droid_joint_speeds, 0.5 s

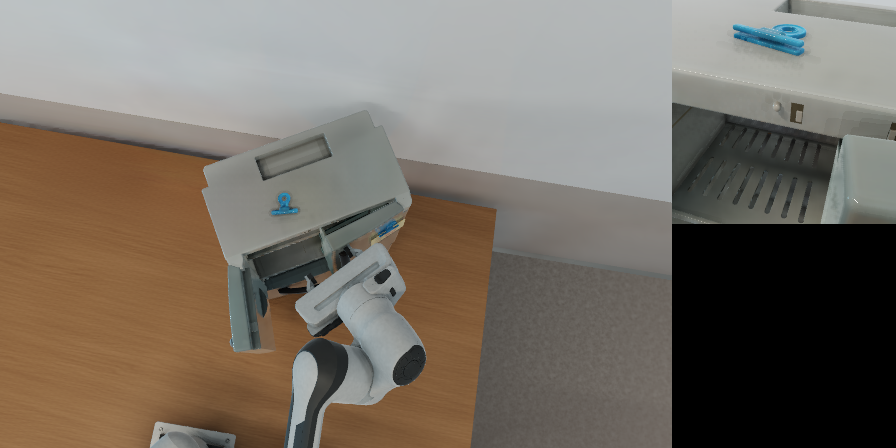R joints 62 -61 -71 -105 -13 115 -16, 502 -282 557, 57 58 -58, 74 -67 5, 78. Camera 317 -326 1740, 22 4 -97, 20 -98 0

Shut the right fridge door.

[0.03, 0.04, -0.01, 0.02, -0.01, -0.02, 0.00, 0.00]
